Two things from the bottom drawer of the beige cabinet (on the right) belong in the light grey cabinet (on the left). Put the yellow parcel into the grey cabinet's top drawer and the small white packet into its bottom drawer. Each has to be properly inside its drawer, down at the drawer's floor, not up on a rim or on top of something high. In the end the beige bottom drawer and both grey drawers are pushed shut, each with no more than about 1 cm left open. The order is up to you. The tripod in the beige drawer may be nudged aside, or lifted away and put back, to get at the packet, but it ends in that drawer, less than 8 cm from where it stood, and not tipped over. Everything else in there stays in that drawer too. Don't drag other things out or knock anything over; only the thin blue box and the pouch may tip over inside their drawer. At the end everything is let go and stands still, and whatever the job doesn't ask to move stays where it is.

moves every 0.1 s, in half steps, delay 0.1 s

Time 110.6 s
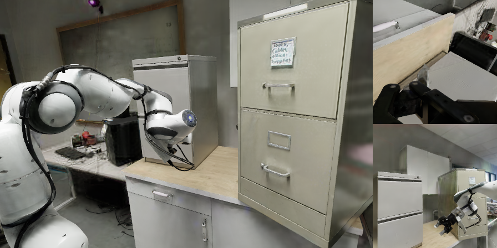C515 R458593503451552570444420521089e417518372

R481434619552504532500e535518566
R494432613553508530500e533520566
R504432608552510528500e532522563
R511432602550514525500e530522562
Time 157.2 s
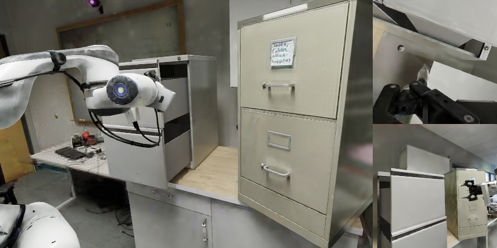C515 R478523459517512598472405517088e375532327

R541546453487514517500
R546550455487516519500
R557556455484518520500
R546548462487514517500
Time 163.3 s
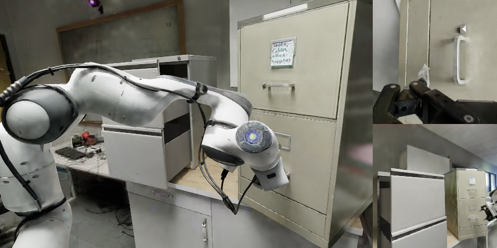C515 R567589418539558572550421536088e428520365

hold
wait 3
R510510514499502497460
R520520527499502497460
R531528537497504497460
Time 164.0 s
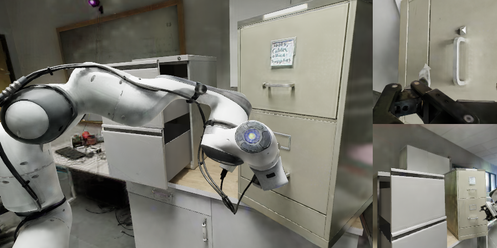C515 R566589419539558572550421536082e428520365

R542536543497504497460
R541532532497504497462
R546530530497504497471
R550524525498504495480
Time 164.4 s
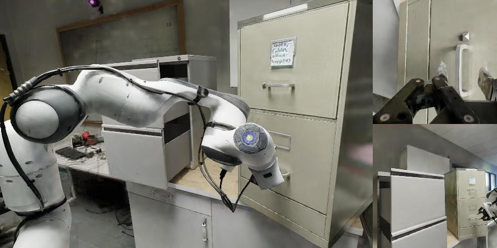C515 R567592424539558571551422536044e430520367

R547518522500504496490
R545518521500504496500
R544518521498504495500
R542518518498502495500
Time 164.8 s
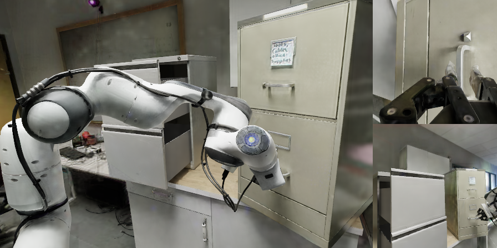C515 R569595427539559571552422536029e433521368

R540518519498502495500
R541518517500502494500
R539518517500502494500
R537516514498502493500
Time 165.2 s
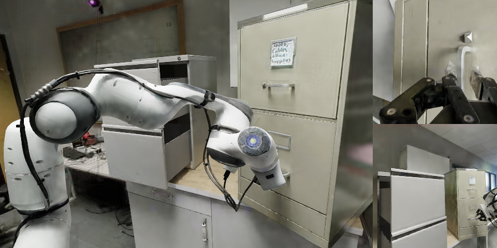C515 R571596429539558571552422536029e435522369

R534514511498502495500
R533510508498502495500
R530506505498502495500
R528506504498502495500
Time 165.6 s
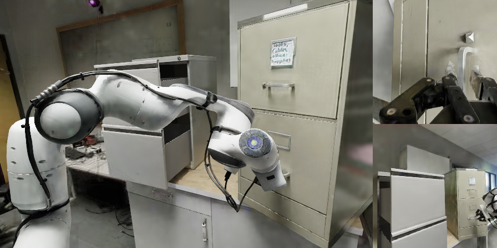C515 R572597431539558571551422536029e436523370

R528506504498502495500
R528506504498502495500
R524508505
R518506504
